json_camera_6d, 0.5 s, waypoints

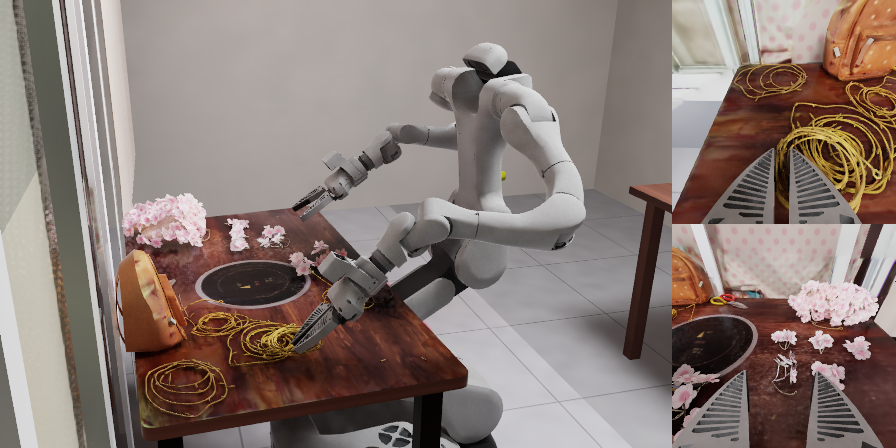R -109 -37 2181, -79 61 -5, -31 -32 89, 85. L -79 260 1533, -70 71 5, -28 -33 90, 17. Camera 821, 0 -94 -34
{"right": {"position": [-0.109, -0.037, 2.181], "rotation": [-0.529, -0.723, -0.444, -0.307, -0.325, 0.894], "gripper": 0.085}, "left": {"position": [-0.079, 0.260, 1.533], "rotation": [-0.660, -0.617, -0.428, -0.276, -0.331, 0.902], "gripper": 0.017}}

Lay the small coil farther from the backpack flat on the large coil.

{"right": {"position": [-0.109, -0.036, 2.181], "rotation": [-0.530, -0.722, -0.444, -0.307, -0.324, 0.895], "gripper": 0.086}, "left": {"position": [-0.140, 0.256, 1.577], "rotation": [-0.653, -0.642, -0.401, -0.237, -0.330, 0.914], "gripper": 0.000}}
